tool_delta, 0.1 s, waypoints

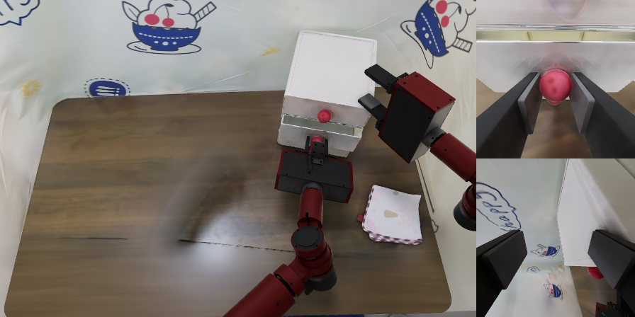R 242 561 413, -50 18 84, 9 98 -16, 66. L 155 714 364, 20 42 88, 97 0 -22, 28. Camera 831, -3 91 42, 100 3 0

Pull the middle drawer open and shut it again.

R500500500500500499501 L512500523500500500495
